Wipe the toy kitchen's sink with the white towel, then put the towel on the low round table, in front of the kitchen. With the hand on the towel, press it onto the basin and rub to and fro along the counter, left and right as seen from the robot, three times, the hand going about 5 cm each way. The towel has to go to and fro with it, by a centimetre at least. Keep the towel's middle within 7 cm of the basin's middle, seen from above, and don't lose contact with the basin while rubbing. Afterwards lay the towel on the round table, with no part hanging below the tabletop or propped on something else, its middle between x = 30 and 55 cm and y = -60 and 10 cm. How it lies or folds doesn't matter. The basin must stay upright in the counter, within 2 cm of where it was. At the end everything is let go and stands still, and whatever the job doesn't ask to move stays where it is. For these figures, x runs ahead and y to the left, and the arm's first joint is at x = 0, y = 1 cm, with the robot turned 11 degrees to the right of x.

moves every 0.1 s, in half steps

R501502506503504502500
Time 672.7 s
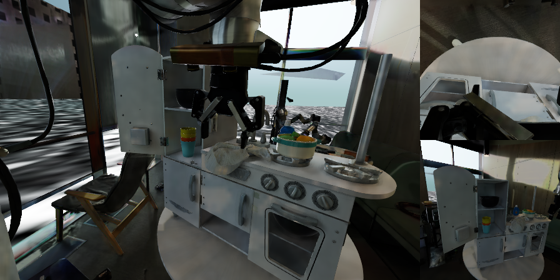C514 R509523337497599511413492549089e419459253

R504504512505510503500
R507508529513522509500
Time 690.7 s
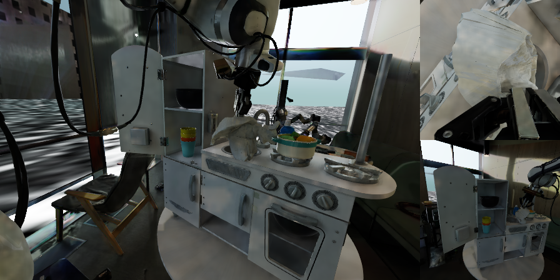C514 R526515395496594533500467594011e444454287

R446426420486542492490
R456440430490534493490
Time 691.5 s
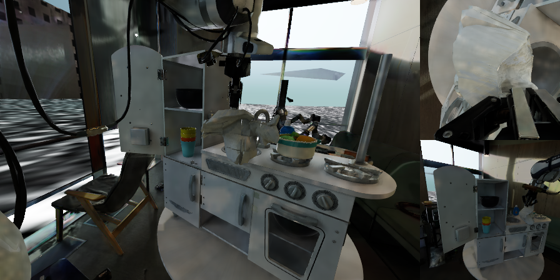C514 R520510387502597526516474595011e439453280

R491464484503502492490
R492474487503502495490
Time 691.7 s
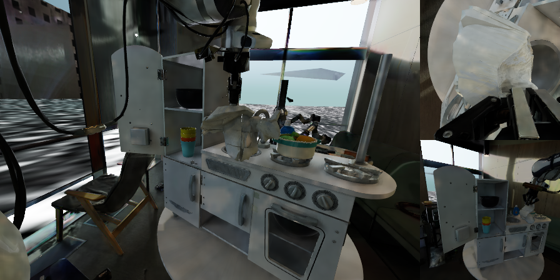C514 R520507386504596527516473595011e438453278

R494488491
R498500496
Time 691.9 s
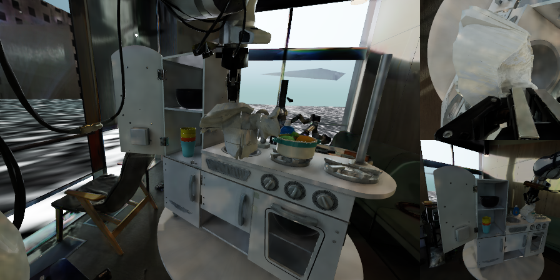C514 R519506385505596528516472595011e437453276

R502506501
R504506505
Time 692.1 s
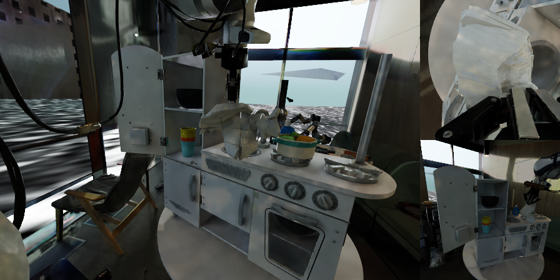C514 R518506384504596528516472595011e436453276

R505504506
R507500507
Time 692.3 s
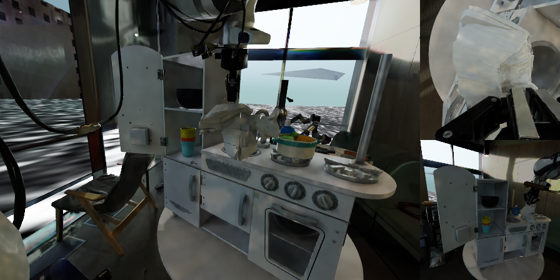C514 R518507384504596527516472595011e436453276

R507500507
R507500507
R507500507
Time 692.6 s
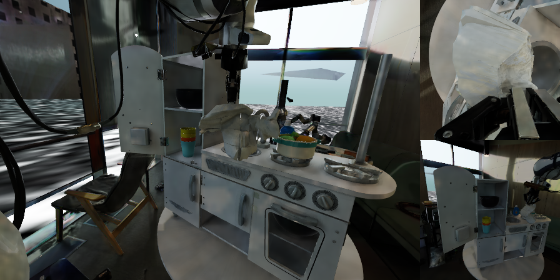C514 R518507384504596527516473595011e437453276

R507498507
R505496506
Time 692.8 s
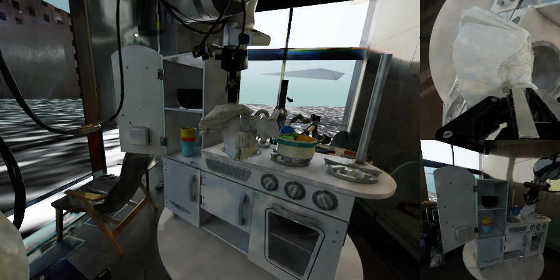C514 R518507384504596527516473595011e437453276

R505494506
R504496505
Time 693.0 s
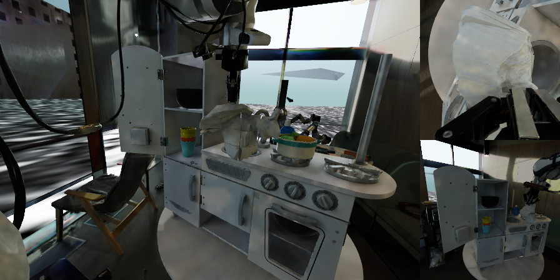C514 R519507385504596527516472595011e437453276

R503496502
hold
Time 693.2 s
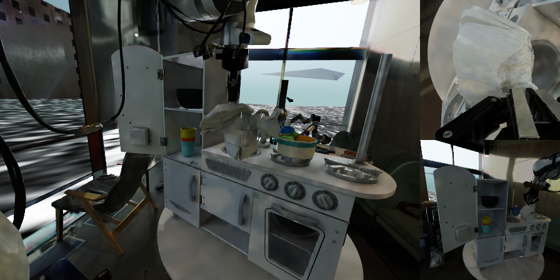C514 R519507385505596527516472595011e437453277

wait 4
R493506493497504500490
R487510484496506502490
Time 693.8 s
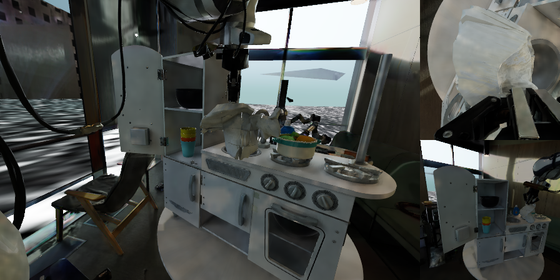C514 R519506385505596527517472595011e437453277

R469526461490516503490
R452540440486526502490
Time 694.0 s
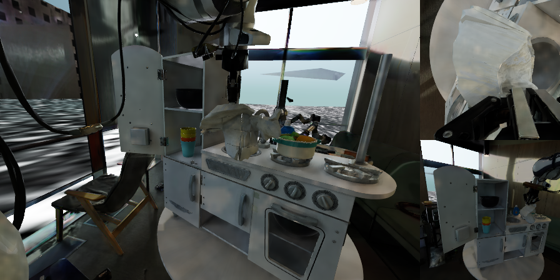C514 R519507385505596526519473594011e437453277

R437568426484530506490
R427588419485534507490
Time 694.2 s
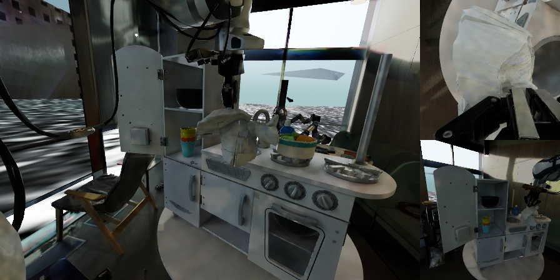C514 R516512380506598521528478593011e434453274

R434622434489530505490
R446648452495526504490
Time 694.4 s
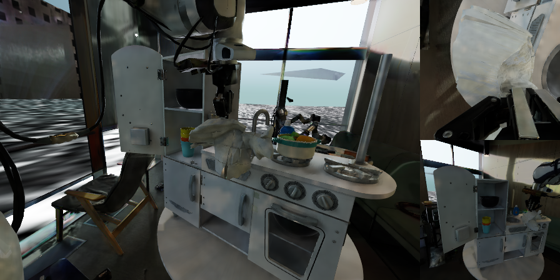C514 R512521377505598517536482592011e432454272

R458674473499524502490
R466688486500522503490
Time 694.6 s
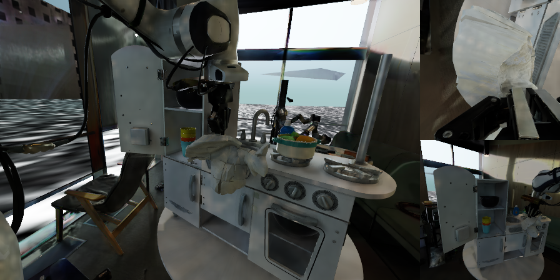C514 R510530376505598517540483590011e431454271

R469692493500520503490
R471692499500518503490
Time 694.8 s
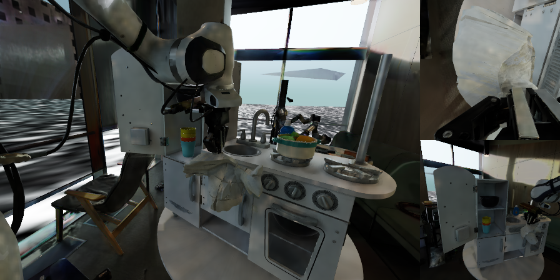C514 R508548376506599516545483588011e432453274

R473692503502518504490
R475690507502520504490
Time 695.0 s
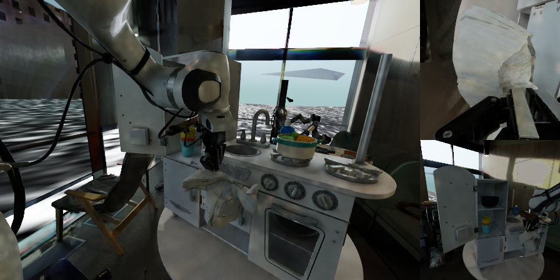C514 R507562376507599516549483586011e435453278

R481688513504518505490
R489686519503516507490
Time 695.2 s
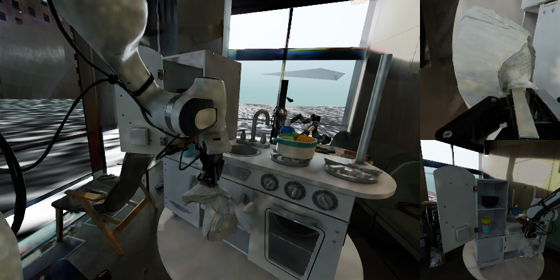C514 R506576377507598516552483584011e440454286

R500684527501512506490
R510684534500508503490
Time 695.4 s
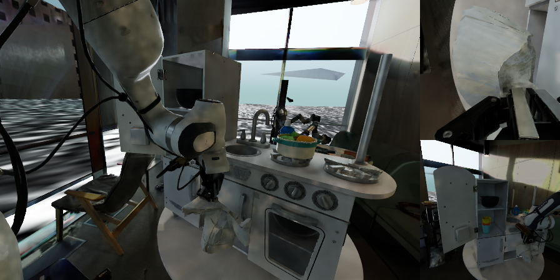C514 R506589379506598516555483582011e445455295

R517680539
R521676544
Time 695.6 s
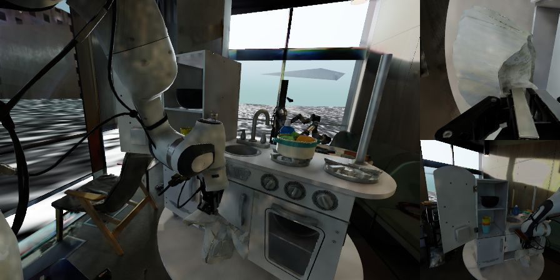C514 R507602381506598516556483581011e452459306

R518662537
R517652529
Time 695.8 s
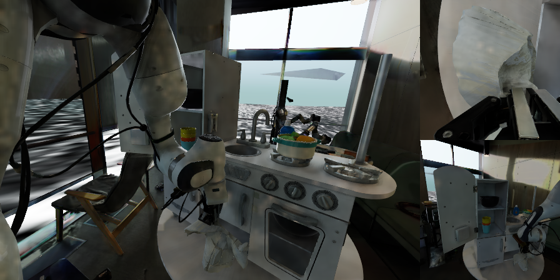C514 R508612383506598516556483581011e456463314

R504630508
R492612490
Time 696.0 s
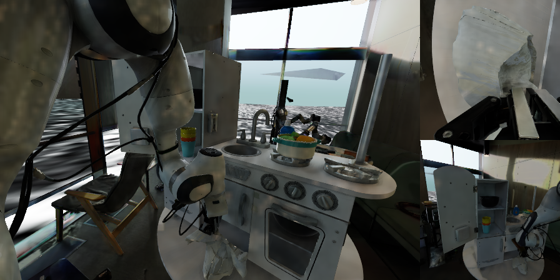C514 R508623384506599516556484581011e462470321

R481592472
R470580462
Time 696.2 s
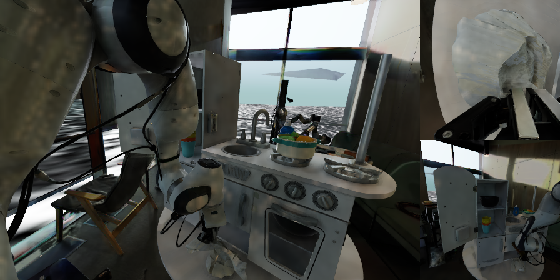C514 R507632382506599516556483581011e468475325

R468574458
R468574455
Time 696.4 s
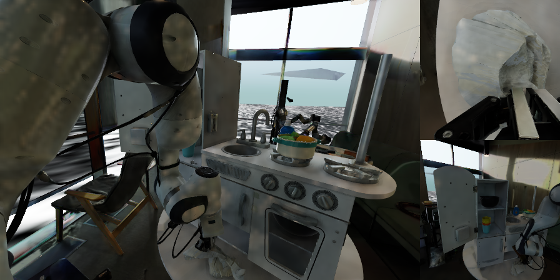C514 R505638379506598516556483581011e472479327

R472572460
R477568467
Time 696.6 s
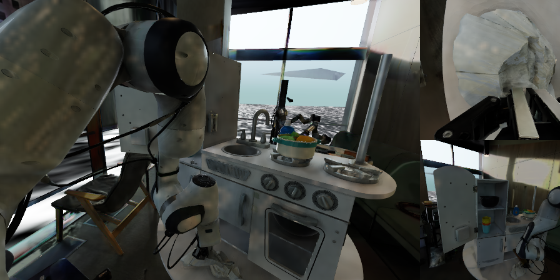C514 R503644377506598516557483581011e475483328

R484554474
R488540482
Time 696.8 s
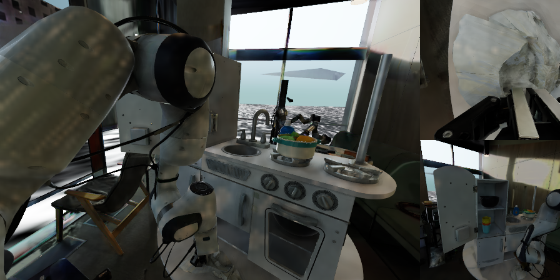C514 R502648375506599516557484581011e478486329

R494520491
R498508496
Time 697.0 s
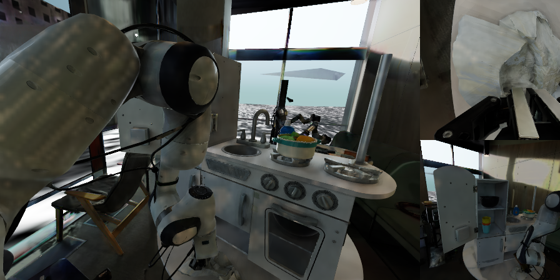C514 R501650375506599516557483580011e479488330

hold
R498498496
